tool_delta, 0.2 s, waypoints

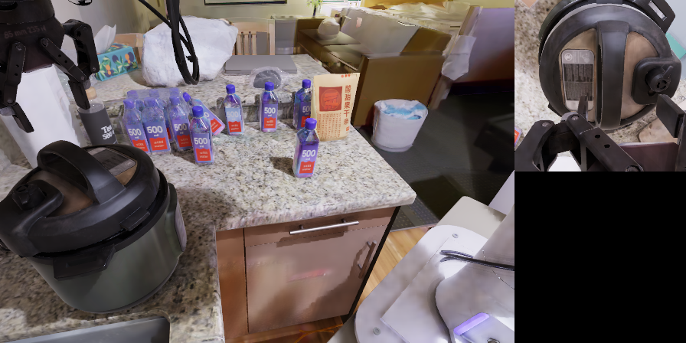R -259 162 326, -8 100 5, -54 0 -84, 70. Camera 522, 0 62 79, 100 0 0

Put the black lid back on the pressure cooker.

done
